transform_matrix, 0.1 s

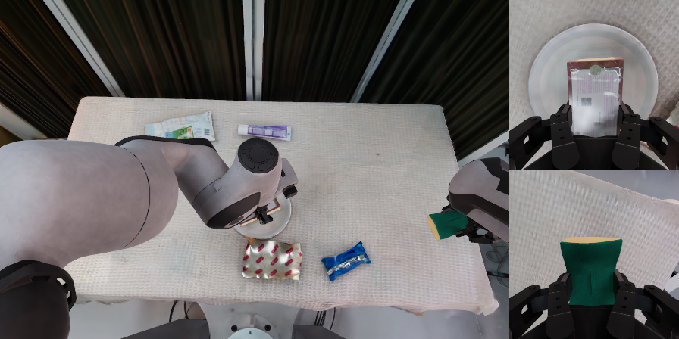R 375 -484 120, -3 6 -100, -95 -31 1, 44. L 409 -14 48, 0 2 -100, -89 -46 -1, 48. Camera 197 -30 846, 37 3 -93, 5 -100 -1
right matrix: 0.313 -0.949 -0.034 0.375 -0.947 -0.315 0.059 -0.484 -0.067 0.014 -0.998 0.120; gripper: 0.044
left matrix: 0.464 -0.886 -0.005 0.409 -0.885 -0.464 0.021 -0.014 -0.021 -0.006 -1.000 0.048; gripper: 0.048

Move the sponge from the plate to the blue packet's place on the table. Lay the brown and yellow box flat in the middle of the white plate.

right matrix: 0.315 -0.949 -0.031 0.384 -0.945 -0.316 0.079 -0.501 -0.084 0.005 -0.996 0.110; gripper: 0.004
left matrix: 0.479 -0.878 -0.003 0.415 -0.878 -0.479 0.006 -0.024 -0.007 -0.001 -1.000 0.031; gripper: 0.008
